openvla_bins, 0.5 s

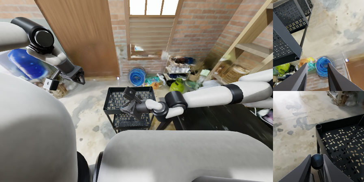R -64 85 405, -85 17 49, 24 -71 66, 18. L -300 -49 443, 6 53 85, -93 -28 24, 30. Base. Camera 1326, 2 -69 -73

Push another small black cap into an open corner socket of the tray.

84 119 138 129 118 116 0 128 128 128 128 128 128 90 128 128 128
